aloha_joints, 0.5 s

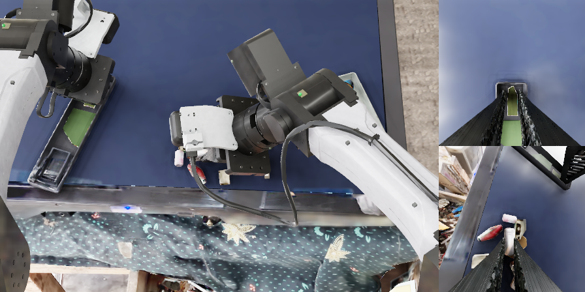R joints 34 139 129 -49 -25 -61, 444 78 124, 15 60 -78, 96 11 26, 15. L joints -5 137 131 -59 6 13, 562 248 124, 41 -14 -90, -33 -94 0, 23. Camera -15 21 940, 50 5 -87, 1 -100 -5
[-0.086, 2.392, 2.284, -1.027, 0.105, 0.221, 0.25, 0.595, 2.424, 2.245, -0.860, -0.429, -1.062, 0.16]

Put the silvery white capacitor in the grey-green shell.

[-0.082, 2.392, 2.285, -1.017, 0.114, 0.221, 0.24, 0.595, 2.328, 2.203, -0.850, -0.423, -1.061, 0.12]
